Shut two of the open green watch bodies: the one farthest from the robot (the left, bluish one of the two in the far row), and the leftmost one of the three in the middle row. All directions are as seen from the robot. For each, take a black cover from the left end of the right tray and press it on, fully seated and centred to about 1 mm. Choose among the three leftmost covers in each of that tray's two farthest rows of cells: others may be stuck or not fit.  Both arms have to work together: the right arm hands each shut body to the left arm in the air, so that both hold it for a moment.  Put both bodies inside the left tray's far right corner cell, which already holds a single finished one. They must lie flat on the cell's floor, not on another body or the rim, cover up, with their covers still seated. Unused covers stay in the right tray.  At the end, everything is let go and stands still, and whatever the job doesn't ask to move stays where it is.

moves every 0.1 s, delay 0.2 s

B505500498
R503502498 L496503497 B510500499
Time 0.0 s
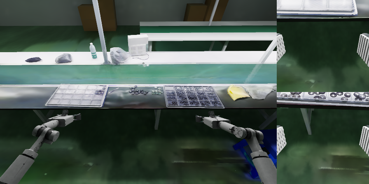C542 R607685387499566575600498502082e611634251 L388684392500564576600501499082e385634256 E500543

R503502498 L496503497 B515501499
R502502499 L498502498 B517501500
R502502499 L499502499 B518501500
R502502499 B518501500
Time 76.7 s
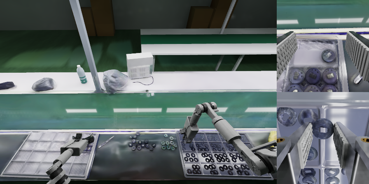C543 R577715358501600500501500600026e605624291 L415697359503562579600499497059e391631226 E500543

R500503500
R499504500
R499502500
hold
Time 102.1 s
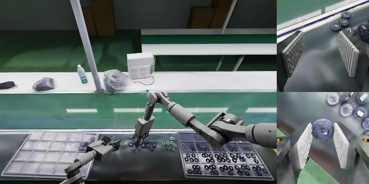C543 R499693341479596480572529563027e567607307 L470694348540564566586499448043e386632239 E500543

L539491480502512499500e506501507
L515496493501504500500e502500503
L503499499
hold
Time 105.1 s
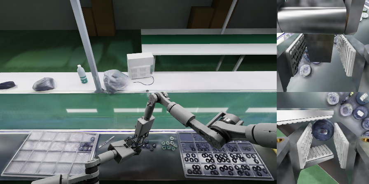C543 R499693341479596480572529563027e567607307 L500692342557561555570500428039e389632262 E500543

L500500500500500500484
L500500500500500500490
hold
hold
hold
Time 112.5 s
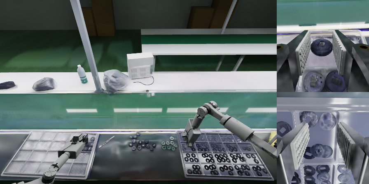C543 R576712351500600501502499600034e623617296 L407707363504556583600500495027e359623250 E500543

R500505500 L500504501
R500504500 L500504501
R499504499 L500504501
R499504500 L500503501
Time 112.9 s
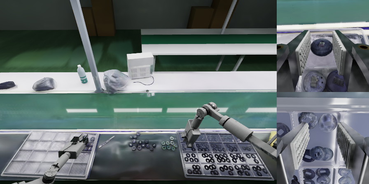C543 R576714351500600501502499600034e623617295 L407708363504556583600500495027e359624251 E500543

R499502500
hold
hold
hold
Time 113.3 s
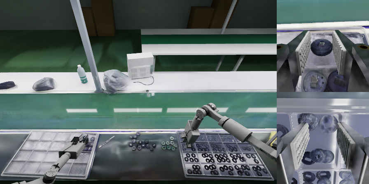C543 R576715351500600500502500600034e622618295 L407709363504556583600500495027e360624251 E500543

L502501501
L504502501
L505502501
L504502502
L503502502
L501503500
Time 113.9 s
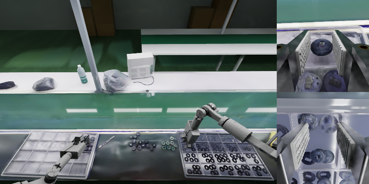C543 R576715351500600500502500600034e622618295 L409710364504556583600500495027e361625252 E500543

L500504500
L500504500
L501502501
L501503500
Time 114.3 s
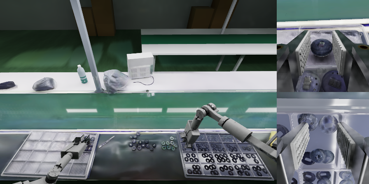C543 R576715351500600500502500600034e622618295 L409711364504556583600500495027e362625252 E500543

L500504500
L500503500
L500502500
L501502500
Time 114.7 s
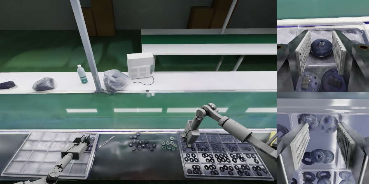C543 R576715351500600500502500600034e622618295 L409713364504556583600500495027e363625253 E500543

L501503501
L500500500
L500500500
hold
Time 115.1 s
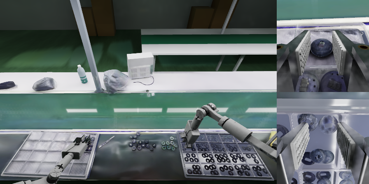C543 R576715351500600500502500600034e622618295 L409713365504556583600500495027e363625253 E500543

hold
hold
L500500500500500500514
L500500500500500500507
hold
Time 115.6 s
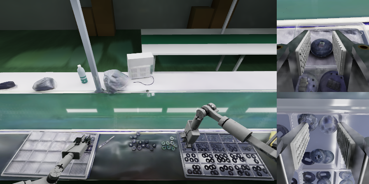C543 R576715351500600500502500600034e622618295 L409713365504556583600500495029e363625253 E500543

hold
hold
hold
L498492500
L496484500
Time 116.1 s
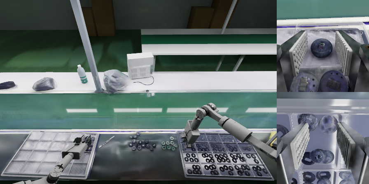C543 R576715351500600500502500600034e622618295 L409713365504556583600500495035e362625253 E500543

L502478493500500500527
L507475486500500500527
L509475483500500499520
L509474483
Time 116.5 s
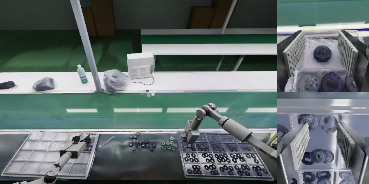C543 R576715351500600500502500600034e622618295 L411704362504556583600500495057e360624249 E500543

L505486490
L502498497
hold
hold
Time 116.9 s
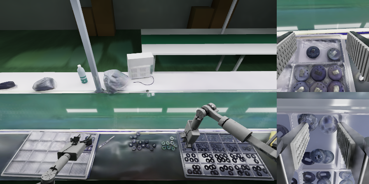C543 R576715351500600500502500600034e622618295 L414697357505555583600500494061e358623245 E500543

hold
R499500501500500500472
R499501503500500500472
R498501504500500500484
R498500504
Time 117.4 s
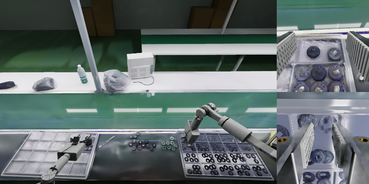C543 R576715351500600500502500600003e621618296 L414697357505556583600500494061e358623245 E500543

R498502502500500500507
R499504501500500500505
R500504500500500500505
R500504500500500500505
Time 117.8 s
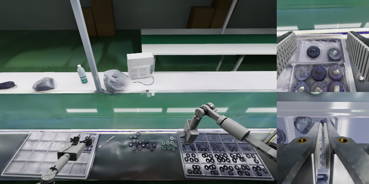C543 R575716352500600500502500600002e620618296 L413697357505556583600500494061e358623245 E500543

R500504500
R500504500
R500504500
R500504499
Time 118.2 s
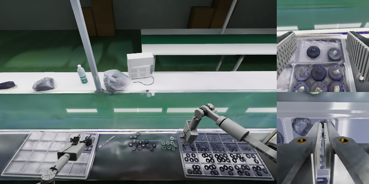C543 R575718352500600500502500600002e620618296 L413697357505556583600500494061e358623245 E500543

hold
hold
hold
hold
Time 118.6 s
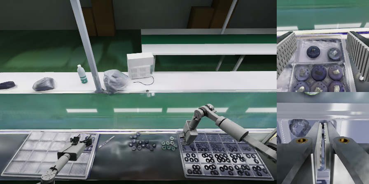C543 R575718353500600501502499600002e619618296 L413697357505556583600500494061e358623245 E500543

R505500499
R510500498
R508501498
R507501497
R508500495
R508500494
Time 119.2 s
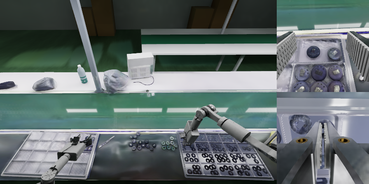C543 R576718352499600501502499600002e621618295 L413697357505556583600500494061e358623245 E500543

R507501494
R506501495
R506500495
R504500497
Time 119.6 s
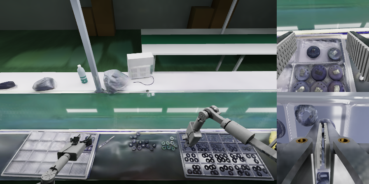C543 R579718350499600501501499600002e624618293 L413697357505556583600500494061e358623245 E500543

R502500499
R500496500
R500493500
R502492501500500500532
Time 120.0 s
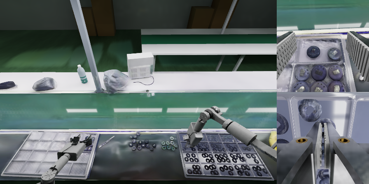C543 R581718349500600500501500600002e626618293 L413697357505556583600500494061e358623245 E500543

R503491501500500500531
R502496501500501500522
R500502501500501500505
R499504500
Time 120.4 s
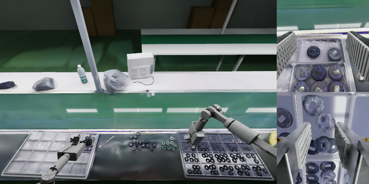C543 R581715349500600500501500600031e627617293 L413697357505556583600500494061e358623245 E500543

R498503500
hold
hold
hold
